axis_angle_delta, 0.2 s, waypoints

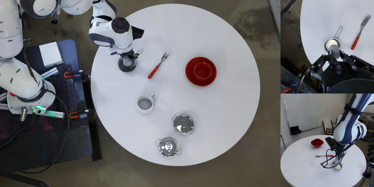R 431 132 105, 3 0 -100, 83 -55 3, 36. Camera 399 -397 1415, 5 25 -97, 98 -19 0

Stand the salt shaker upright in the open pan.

position: -0.1 0.1 -0.1; rotation: 0.11 0.94 -0.32 1.6; gripper: 0.0
